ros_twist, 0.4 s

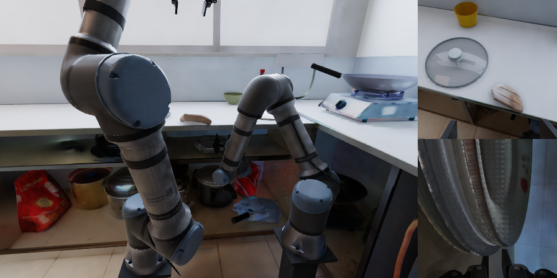R 635 -124 441, 92 -15 -37, 36 -5 93, 17. L 208 110 1073, 62 17 -77, 26 -97 0, 88. Camera -554 122 935, 93 -9 -35, -10 -100 0

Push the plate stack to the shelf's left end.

right_twist: {linear: {x: 0.018, y: 0.051, z: 0.001}, angular: {x: 0.00, y: 0.00, z: 0.00}}
right_gripper: {position: 0.018}
left_twist: {linear: {x: 0.000, y: 0.000, z: 0.000}, angular: {x: 0.00, y: 0.00, z: 0.00}}
left_gripper: {position: 0.088}
